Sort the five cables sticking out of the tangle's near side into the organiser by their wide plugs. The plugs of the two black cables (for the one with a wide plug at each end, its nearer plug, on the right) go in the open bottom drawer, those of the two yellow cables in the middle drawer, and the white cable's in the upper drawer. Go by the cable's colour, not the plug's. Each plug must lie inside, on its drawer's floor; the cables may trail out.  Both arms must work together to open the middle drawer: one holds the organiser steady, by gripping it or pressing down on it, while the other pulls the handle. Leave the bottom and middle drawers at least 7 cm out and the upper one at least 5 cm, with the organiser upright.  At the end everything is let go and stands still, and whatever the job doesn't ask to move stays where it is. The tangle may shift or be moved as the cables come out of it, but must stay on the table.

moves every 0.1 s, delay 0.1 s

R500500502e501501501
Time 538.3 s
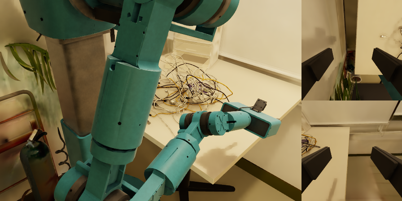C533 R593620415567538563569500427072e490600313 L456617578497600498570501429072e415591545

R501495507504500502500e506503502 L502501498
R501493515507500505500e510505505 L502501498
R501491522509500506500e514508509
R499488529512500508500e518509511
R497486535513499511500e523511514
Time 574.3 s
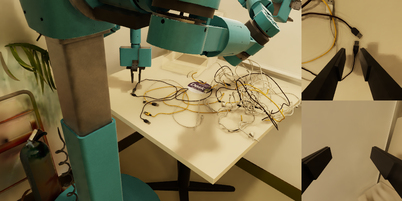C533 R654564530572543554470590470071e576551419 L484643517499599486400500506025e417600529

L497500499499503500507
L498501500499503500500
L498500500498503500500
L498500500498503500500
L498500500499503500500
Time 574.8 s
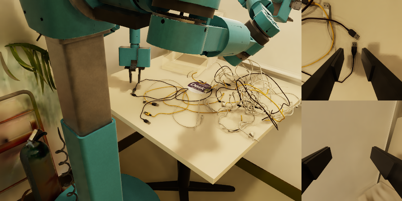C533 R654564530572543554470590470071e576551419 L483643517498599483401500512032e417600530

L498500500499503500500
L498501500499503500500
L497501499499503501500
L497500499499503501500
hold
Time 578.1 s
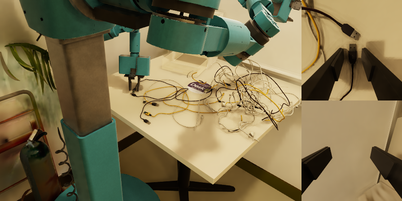C533 R654564530572543554470590470071e576551419 L481654517497598480401500517032e412601531

L500502500
L500501500500500500468
L499500500500500500468
L499501498500500500481
L500499499500500500486
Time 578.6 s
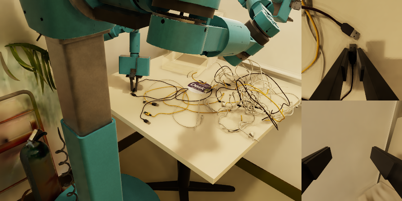C533 R654564530572543554470590470071e576551419 L481654517497598480401500517014e412601531

L500500500500500500486
L500500500500500500486
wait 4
L500494500
L500488500
L500487500
L500486500
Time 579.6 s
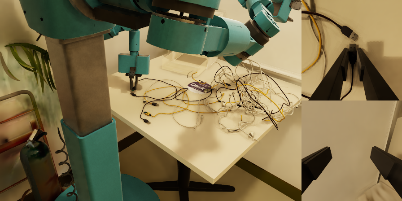C533 R654564530572543554470590470071e576551419 L481652516496598481401500517014e413601531

L500490500
L501491500
L501487500
L501486500
L500486500
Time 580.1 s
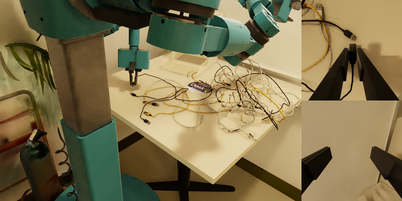C533 R654564530572543554470590470071e576551419 L481645516496598481401500517014e415600532

L500490500
L501497500
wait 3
Le500500500
L502500502501497500490e501500499
L504501503502494500490e501500499
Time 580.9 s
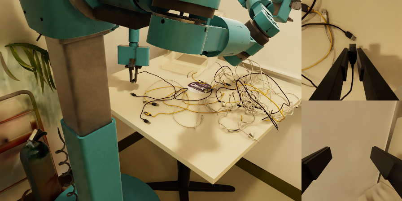C533 R654564530572543554470590470071e576551419 L481642516497598481401500516014e416599532

L506502504502492500490e502500499
L508502506503490500490e502500498
L509503507504487500490e503500497
L511503508504485499490e502501497
L512503509504484499490e503500496
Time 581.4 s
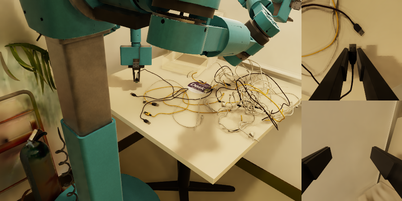C533 R654564530572543554470590470071e576551419 L485643520501599486400500495014e417599531

L513503511505482499490e504500496
L514503512506480498490e504500496
L515502513506478497490e504500495
L516501514505477497490e505500495
L517501515505477496490e506500495
